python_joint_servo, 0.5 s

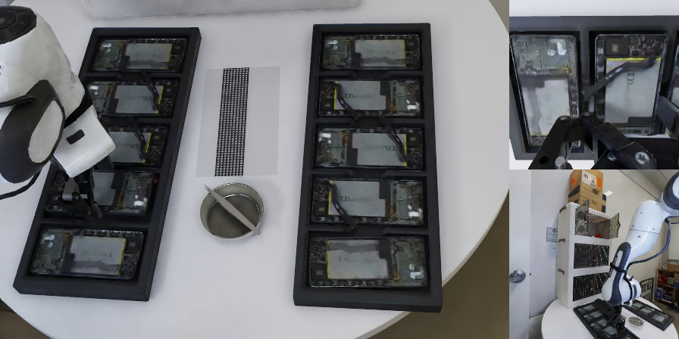R joints 33 45 -11 -125 36 167 83, 494 149 33, 0 0 -100, 100 -3 0, 71. Camera 0 -207 864, 53 14 -83, 8 -99 -12
arm.servo_j([0.576, 0.781, -0.185, -2.175, 0.621, 2.919, 1.447])
arm.gripper.move(0.071)

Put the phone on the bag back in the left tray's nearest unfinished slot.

arm.servo_j([0.569, 0.802, -0.176, -2.161, 0.626, 2.928, 1.441])
arm.gripper.move(0.048)
